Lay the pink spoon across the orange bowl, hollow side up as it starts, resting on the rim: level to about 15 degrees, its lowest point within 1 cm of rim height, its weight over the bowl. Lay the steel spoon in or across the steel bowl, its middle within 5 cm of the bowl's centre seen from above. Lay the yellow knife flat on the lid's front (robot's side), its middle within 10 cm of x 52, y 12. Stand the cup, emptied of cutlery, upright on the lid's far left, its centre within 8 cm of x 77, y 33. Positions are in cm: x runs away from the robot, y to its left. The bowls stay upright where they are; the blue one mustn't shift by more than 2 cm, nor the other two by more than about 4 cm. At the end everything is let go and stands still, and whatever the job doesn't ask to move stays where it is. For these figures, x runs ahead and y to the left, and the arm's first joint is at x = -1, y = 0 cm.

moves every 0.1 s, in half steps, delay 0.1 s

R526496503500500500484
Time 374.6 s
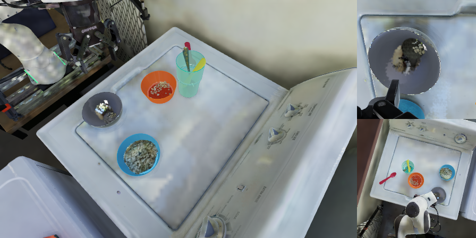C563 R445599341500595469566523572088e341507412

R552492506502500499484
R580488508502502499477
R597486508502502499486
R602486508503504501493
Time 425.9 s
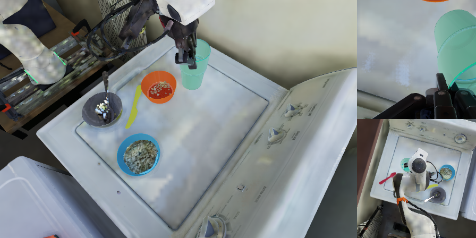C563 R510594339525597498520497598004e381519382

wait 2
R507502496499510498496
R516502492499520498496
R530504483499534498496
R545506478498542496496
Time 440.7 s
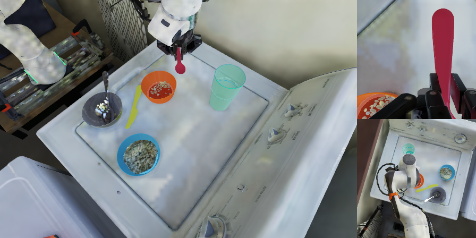C563 R498613366495597525599502512017e389523383

R433492430505496497490
R435498436505498497490
R440502445
R452502466
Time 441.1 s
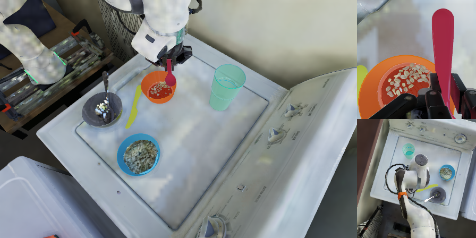C563 R491613354495596526599502512017e386522381

R459510480
R466516490503496496490
R471520494503496496490
R474520493502496495490
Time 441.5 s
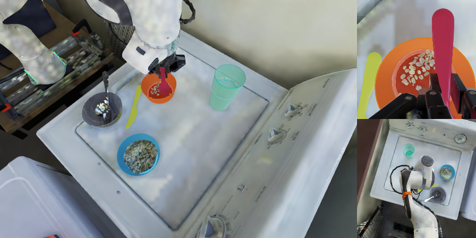C563 R486615349494596527599503512017e384521379

R480518492501498493490
R484516490501498493490
R486514489498498492490
R486514489498498492490
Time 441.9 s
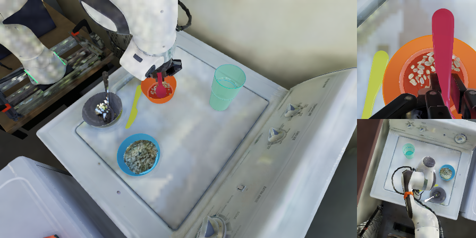C563 R484618348493596528599504513017e384521379

R488514490498498492490
R490510494498498492490
R493506495498498492490
R494502496498498492490
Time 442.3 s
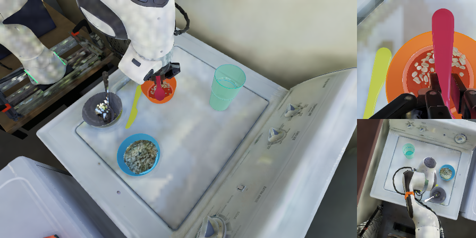C563 R483619347493596528599504513017e384521379

R495500498498498492490
R496500497498498492490
R496500497498498492490
R493500499499500494490
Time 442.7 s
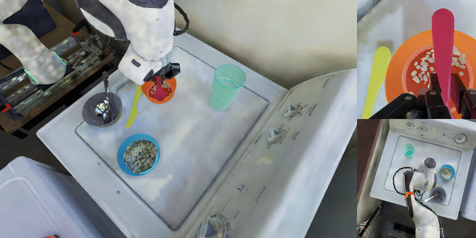C563 R483620347494596528599502514017e383521379

R494498501
R495498503
R500500504
R502500504
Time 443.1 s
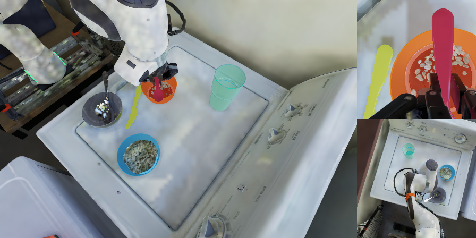C563 R482620346496596528599500513017e382520380

R504502503
hold
hold
hold
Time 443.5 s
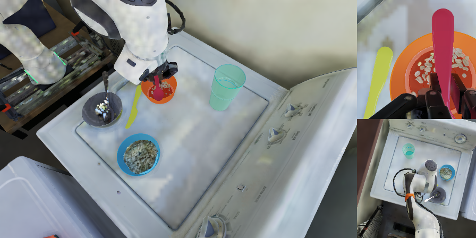C563 R482620347496596527599500514017e382520380

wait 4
R507500496
R513500494
R514500493
R514500493
R513502494500500500522
R509502496501500502522
R507502496501500502522
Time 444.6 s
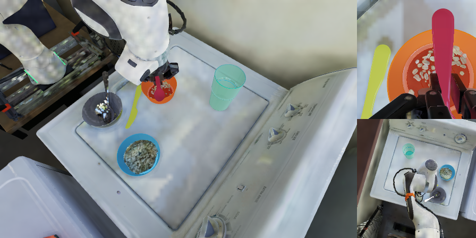C563 R483619346497596527599500514022e382520380

R507500496501500502513
R507500496
R505500497
hold
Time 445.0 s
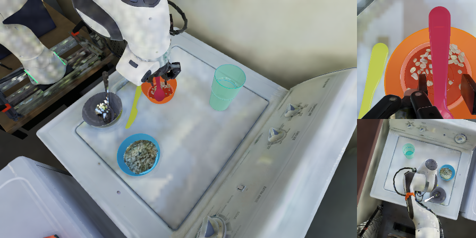C563 R484620346497596527599499514039e383520379

hold
R495498503
R495498503
R496498502
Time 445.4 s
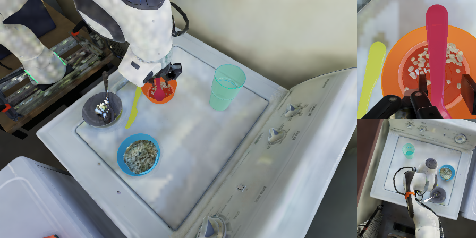C563 R484620346496596528599500514039e384521379

hold
R496468502
R495438503
R479396508
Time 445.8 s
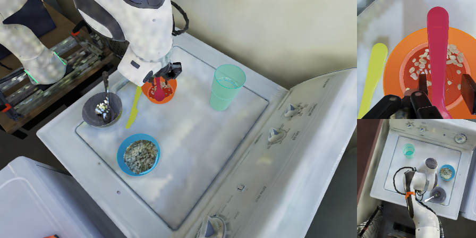C563 R484618346496596528599501514039e383521379

R464364513
R443348519
R430342521
R441390516
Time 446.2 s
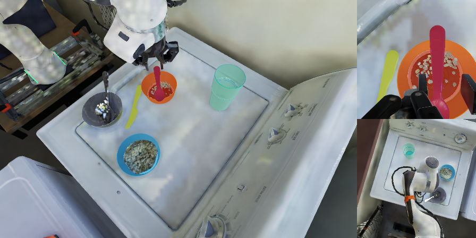C563 R481600348495596529599501514039e378517382

R459440507
R476484501
R486510498
R488516497
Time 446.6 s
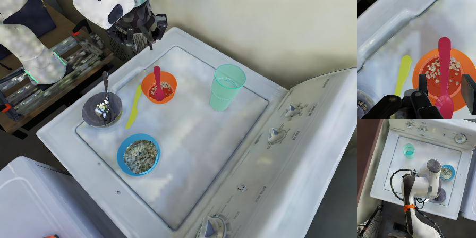C563 R476588350496596528599500514039e372514385

R492510497
R498502496
R504498498
R504496498
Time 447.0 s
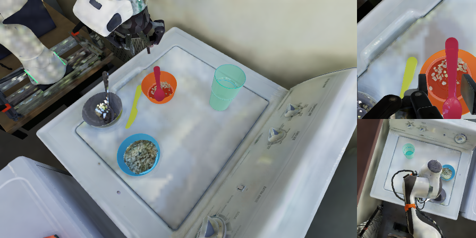C563 R474590350494596529599502514039e372514385

R503496501
hold
hold
hold
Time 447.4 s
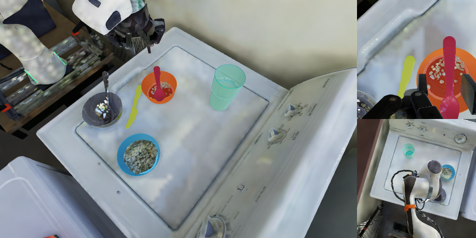C563 R474590350496596528599501513039e371513386

hold
hold
hold
hold
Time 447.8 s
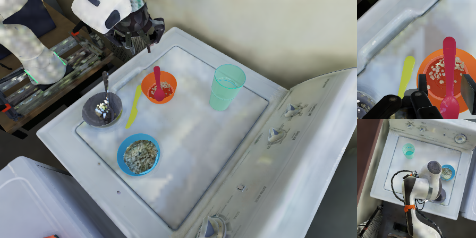C563 R474590350496596528599500513039e371513386

hold
hold
hold
hold
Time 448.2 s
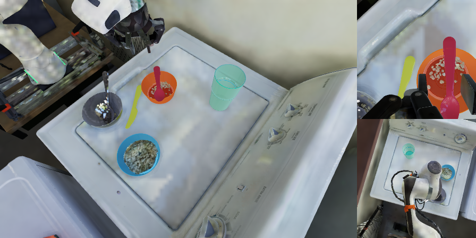C563 R474590350496596528599500513039e371513386

hold
hold
hold
hold
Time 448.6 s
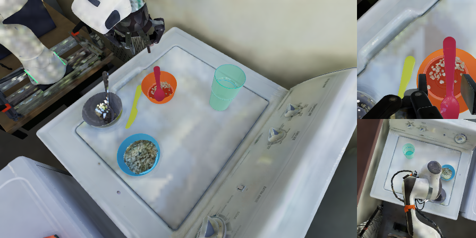C563 R474590350496596528599500513039e371513386

hold
hold
hold
hold
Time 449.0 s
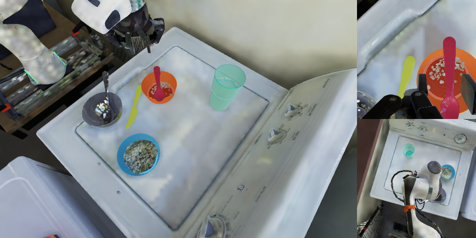C563 R474590350496596528599500513039e371513386

done
